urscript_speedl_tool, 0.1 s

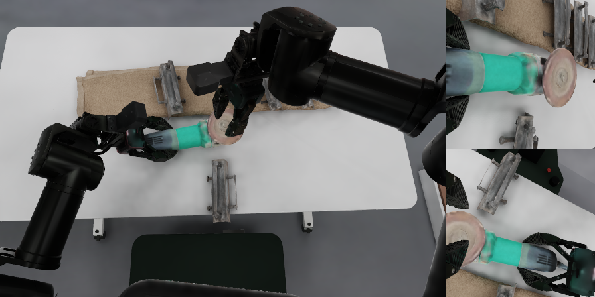R 32 704 290, -23 95 -22, -44 10 89, 44. L -98 836 292, 70 69 16, 22 0 -98, 59. Camera 858, 4 95 31, 100 -4 0

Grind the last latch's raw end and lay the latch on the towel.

speedl(in_tool([0.041, -0.051, 0.029, 0.33, -0.18, -0.60]), a=5) # right
rq_move(134) # right
speedl(in_tool([0.000, 0.000, 0.000, 0.00, 0.00, 0.00]), a=5) # left
rq_move(207) # left
